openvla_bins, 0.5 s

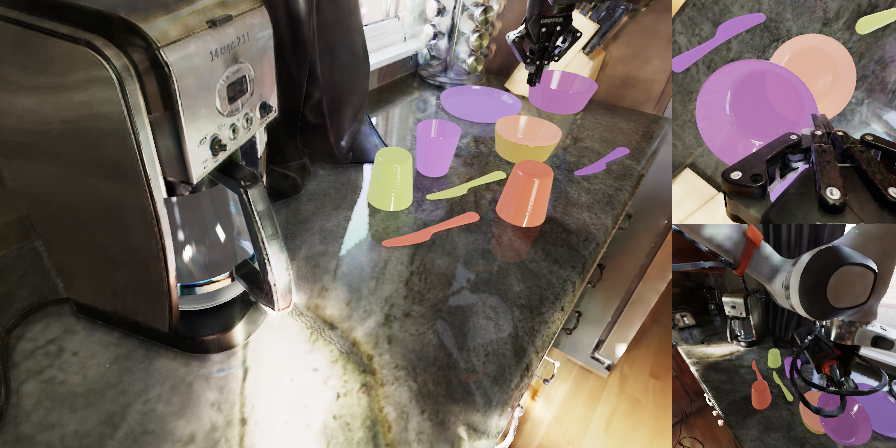R 361 -265 821, 4 79 61, -99 12 -9, 3. Camera 424, 1 -80 -60

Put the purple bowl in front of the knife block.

161 128 158 129 119 120 1
